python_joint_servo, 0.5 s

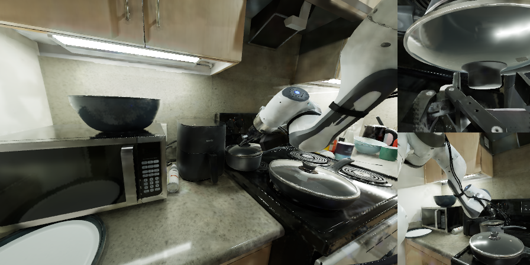R joints 22 25 -37 -115 -57 189 56, 739 -74 146, 71 -20 -67, 9 98 -20, 69. Camera 262 427 331, 88 -42 -21, -42 -91 3
arm.servo_j([0.389, 0.444, -0.646, -2.014, -0.994, 3.290, 0.977])
arm.gripper.move(0.069)

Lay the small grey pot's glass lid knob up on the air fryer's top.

arm.servo_j([0.323, 0.458, -0.577, -1.972, -0.989, 3.260, 0.961])
arm.gripper.move(0.070)
